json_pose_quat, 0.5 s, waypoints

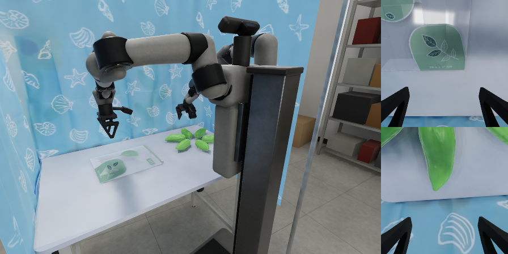R 550 -190 136, 40 -9 -91, 22 98 0, 74. L 410 343 201, -1 -1 -100, -99 12 1, 79. Camera -454 592 530, 72 -60 -34, -64 -77 0
{"right": {"position": [0.550, -0.190, 0.136], "rotation": [0.211, 0.106, 0.971, -0.023], "gripper": 0.074}, "left": {"position": [0.410, 0.343, 0.201], "rotation": [0.005, 0.665, -0.747, 0.000], "gripper": 0.079}}

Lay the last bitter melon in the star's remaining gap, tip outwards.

{"done": true}
